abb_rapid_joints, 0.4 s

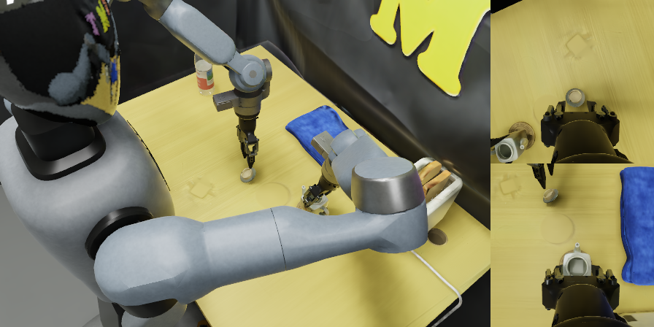R joints 39 66 -100 80 60 -26 -37, 518 -52 56, 1 26 -97, 100 1 1, 62. L joints -51 -57 112 -94 28 -44 25, 441 167 72, -8 -12 -99, 28 95 -14, 50. Camera -30 -500 1026, 37 53 -76, 82 -57 -1
T_ROB_R: MoveAbsJ [38.9,66.3,-99.6,79.7,59.6,-25.7,-36.9], vmax, fine, tool0;
T_ROB_R: g_MoveTo 62.3;
T_ROB_L: MoveAbsJ [-51.4,-56.6,111.8,-94.1,27.6,-43.8,24.8], vmax, fine, tool0;
T_ROB_L: g_MoveTo 49.6;

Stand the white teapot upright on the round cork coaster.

T_ROB_R: MoveAbsJ [38.8,66.2,-99.6,79.8,59.5,-25.7,-36.8], vmax, fine, tool0;
T_ROB_R: g_MoveTo 88.3;
T_ROB_L: MoveAbsJ [-46.8,-58.9,112.0,-92.4,28.9,-40.4,24.4], vmax, fine, tool0;
T_ROB_L: g_MoveTo 48.8;
